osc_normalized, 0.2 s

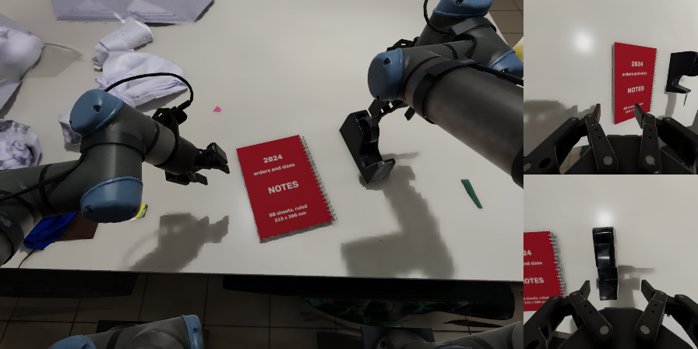R 560 -324 163, -1 0 -100, 24 -97 0, 88. L 397 124 151, 13 -45 -88, 24 -85 47, 60. Camera 87 4 744, 47 1 -88, 2 -100 0

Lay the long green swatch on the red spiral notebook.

[-0.159, -0.325, -0.043, 0.001, -0.003, -0.038, -1.00, 0.039, -0.118, -0.038, -0.078, -0.015, 0.000, -0.39]
